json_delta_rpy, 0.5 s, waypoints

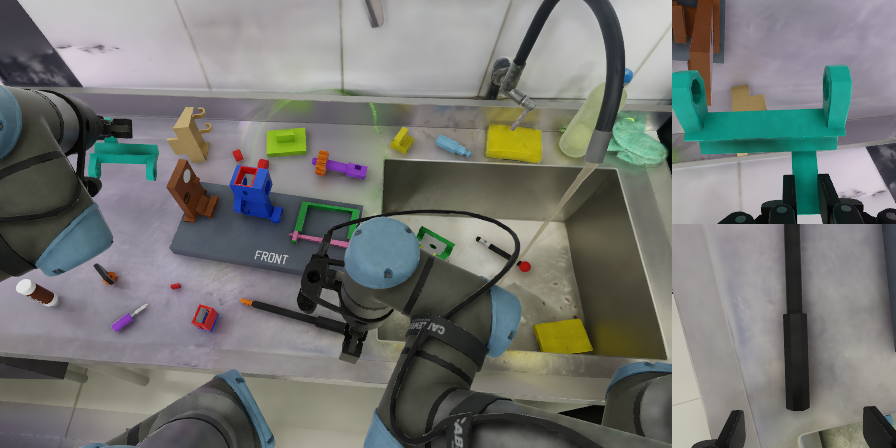R 268 21 306, 2 11 -99, 98 -20 0, 80. L 492 436 518, 61 24 -76, -15 97 18, 18. Camera 73 10 1020, 47 8 -88, 9 -100 -4

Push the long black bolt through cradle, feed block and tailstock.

{"right": {"position": {"x": -0.1, "y": 0.0, "z": -0.1}, "rotation": {"roll": 0.0, "pitch": 0.1, "yaw": -0.1}, "grip": 0.92}, "left": {"position": {"x": 8.2, "y": -107.1, "z": -42.4}, "rotation": {"roll": -7.9, "pitch": -16.2, "yaw": -14.9}, "grip": 0.00}}
